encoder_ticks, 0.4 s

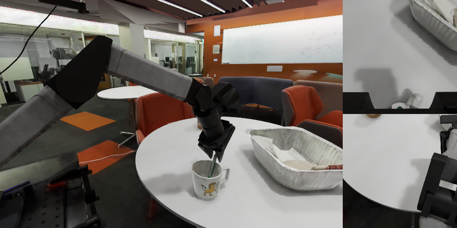R joints -10 145 120 -33 -14 -21, 576 -73 108, 56 16 -82, 26 -97 -1, 30. Camera 204 -413 419, 50 81 -31, 84 -53 -3
1935,3696,3417,1673,1883,1812,30

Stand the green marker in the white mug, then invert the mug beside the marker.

1935,3697,3417,1671,1884,1817,30
